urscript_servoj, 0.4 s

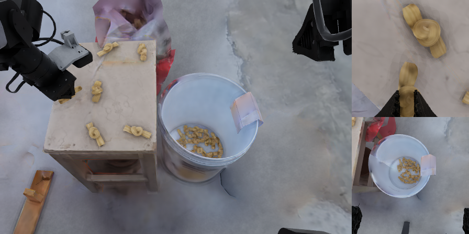R joints -12 77 99 -84 -7 -12, 277 -266 311, 49 3 -87, 3 -100 -1, 94. L joints -4 115 85 -51 10 41, 407 174 47, 14 -19 -97, -72 -69 3, 14. Camera 54 0 553, 46 -12 -88, -13 -99 7
servoj([-0.2175, 1.3381, 1.7364, -1.4693, -0.1232, -0.2151]) # right
rq_move(0) # right
servoj([-0.0631, 2.0017, 1.4814, -0.8915, 0.1800, 0.7121]) # left
rq_move(217) # left

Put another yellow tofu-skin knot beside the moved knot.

servoj([-0.1327, 2.0140, 1.4898, -0.8130, 0.0604, 0.2465]) # left
rq_move(221) # left
